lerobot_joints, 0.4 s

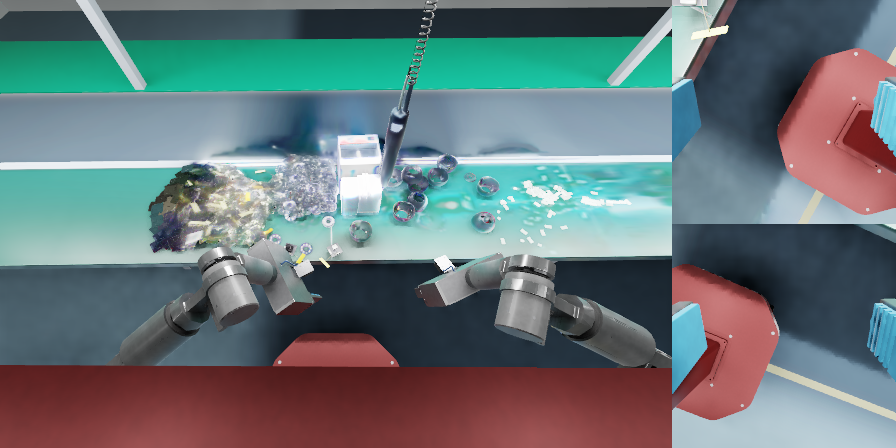R joints 119 -72 28 114 25 -100 -136, 269 -227 183, 23 10 -97, 41 -91 0, 74. L joints -88 -96 151 -111 5 92 2, 278 69 167, 20 -35 -92, -87 -50 0, 74. Torso joints 333. Base. Head 0 60. Camera 59 1 834, 50 0 -87, 0 -100 0
{"right_j1.pos": 119.4, "right_j2.pos": -72.5, "right_j3.pos": 28.1, "right_j4.pos": 114.0, "right_j5.pos": 25.3, "right_j6.pos": -99.7, "right_j7.pos": -135.5, "right_grip.pos": 100, "left_j1.pos": -87.6, "left_j2.pos": -96.3, "left_j3.pos": 150.7, "left_j4.pos": -111.1, "left_j5.pos": 4.8, "left_j6.pos": 91.8, "left_j7.pos": 1.6, "left_grip.pos": 100, "t1.pos": 333.0, "forward.pos": 0.0, "left.pos": 0.0, "turn_left.pos": 0.0, "pan.pos": 0.0, "tilt.pos": 60.1}

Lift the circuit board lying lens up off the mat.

{"right_j1.pos": 119.4, "right_j2.pos": -72.5, "right_j3.pos": 28.1, "right_j4.pos": 114.0, "right_j5.pos": 25.3, "right_j6.pos": -99.7, "right_j7.pos": -135.6, "right_grip.pos": 100, "left_j1.pos": -87.6, "left_j2.pos": -96.3, "left_j3.pos": 150.7, "left_j4.pos": -111.1, "left_j5.pos": 4.8, "left_j6.pos": 91.8, "left_j7.pos": 1.6, "left_grip.pos": 100, "t1.pos": 333.0, "forward.pos": 19.6, "left.pos": 3.7, "turn_left.pos": 0.0, "pan.pos": 0.0, "tilt.pos": 60.0}
